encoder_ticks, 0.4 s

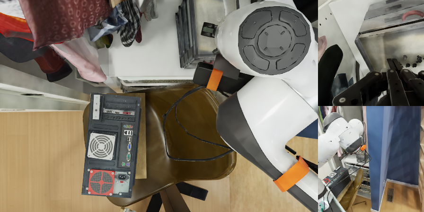R joints -50 52 80 -117 -84 120 61, 619 192 182, 38 -8 -92, -13 98 -13, 5. Camera 372 317 731, 5 -7 -100, 37 -93 8
1481,2644,2963,712,1089,3415,2742,5

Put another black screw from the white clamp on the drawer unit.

1489,2654,2951,726,1076,3424,2725,0
